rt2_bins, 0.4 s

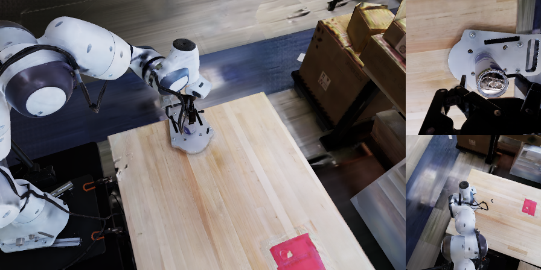R 574 211 135, -2 -1 -100, 10 100 -1, 88. Camera 401 -429 1048, 18 50 -85, 94 -34 0

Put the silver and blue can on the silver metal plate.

0 129 128 172 128 128 128 0
